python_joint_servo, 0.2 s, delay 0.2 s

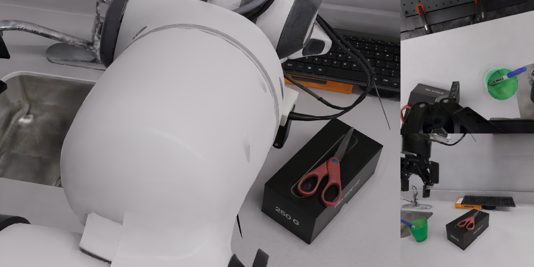R joints -2 -29 -6 -139 7 101 5, 355 -13 230, -15 18 -97, 26 96 14, 82. Camera -196 -78 885, 65 11 -75, 17 -99 0
arm.servo_j([-0.034, -0.508, -0.103, -2.429, 0.115, 1.766, 0.093])
arm.gripper.move(0.082)

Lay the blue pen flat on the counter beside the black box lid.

arm.servo_j([-0.034, -0.274, -0.057, -2.316, 0.244, 1.748, 0.408])
